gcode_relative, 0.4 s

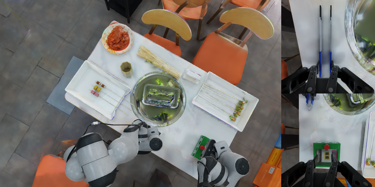R 412 -296 212, 0 9 -100, 100 6 0, 44. L 288 15 13, -1 -1 -100, 99 -10 -1, 36. Camera 352 144 1475, 12 8 -99, 52 -85 0

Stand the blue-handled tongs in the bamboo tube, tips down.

T1 G91 G1 X0.0 Y0.0 Z0.0 A0.0 B0.0 C0.0 S43.9
T2 G91 G1 X-1.5 Y0.8 Z27.1 A0.0 B0.0 C0.0 S35.2
